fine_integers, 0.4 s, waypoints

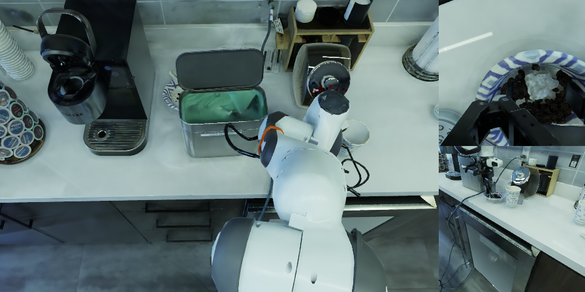R 607 -160 40, 10 -3 -99, 26 97 0, 62. Camera 142 81 992, 45 2 -89, 4 -100 0
60655,-15977,3961,3984,30094,-200,6184

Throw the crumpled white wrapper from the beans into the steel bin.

61254,-15951,2561,3848,30117,-87,6154
